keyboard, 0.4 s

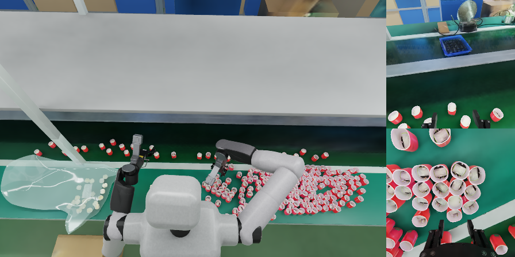R 155 1242 523, 0 100 0, -84 0 54, 44. L -250 1146 628, 12 55 83, 99 2 -15, 70. Camera 1297, 1 83 55, 100 -1 0

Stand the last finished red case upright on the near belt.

R> a2 f23 s4
